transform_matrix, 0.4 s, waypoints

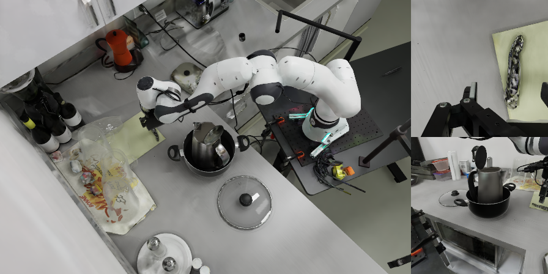R 718 -301 68, 0 0 -100, 100 9 0, 76. Camera 780 503 1447, -17 -42 -89, -93 37 0
matrix: -0.089 0.996 -0.001 0.718 0.996 0.089 0.003 -0.301 0.003 -0.001 -1.000 0.068; gripper: 0.076

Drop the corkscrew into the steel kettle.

matrix: -0.092 0.996 -0.005 0.723 0.996 0.092 -0.001 -0.287 -0.001 -0.005 -1.000 0.060; gripper: 0.065
